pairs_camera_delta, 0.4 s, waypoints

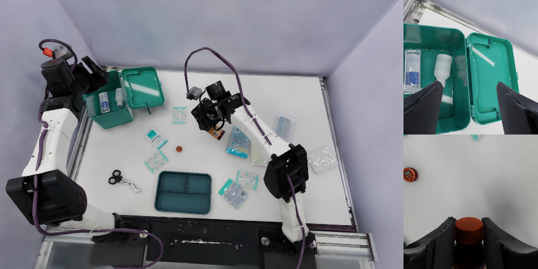R 7 -44 847, -52 12 84, 58 -68 45, 29. L -379 -209 751, -7 -67 74, 91 -35 -23, 65. Camera 866, 0 -39 -92

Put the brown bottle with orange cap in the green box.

R: position x=+0 y=-4 z=-55 rotation rx=-11.2 ry=-5.5 rz=+36.3 grip=-29 | L: position x=+133 y=+88 z=-13 rotation rx=-8.4 ry=+27.8 rz=+6.3 grip=+8
